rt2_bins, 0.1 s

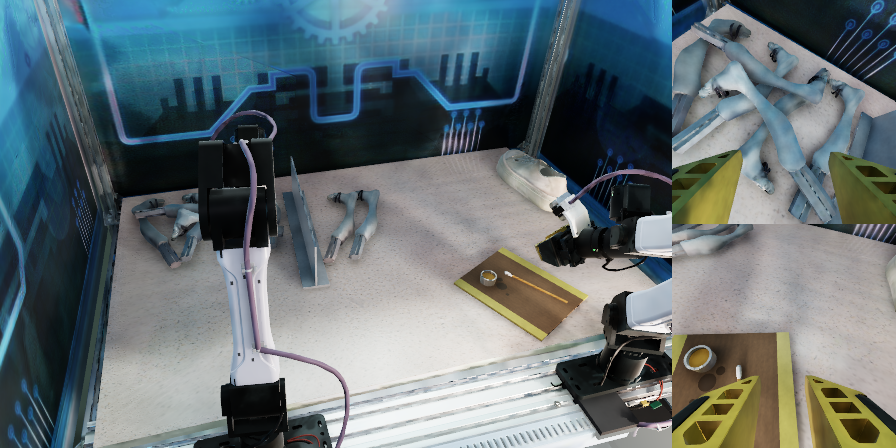R 265 -314 84, 76 32 -56, 42 -90 6, 31. L 507 291 128, 72 21 -67, 46 -86 22, 62. Camera -428 303 751, 77 -20 -60, -24 -97 1

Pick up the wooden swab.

0 119 125 123 131 124 131 178 135 128 128 132 131 145 97
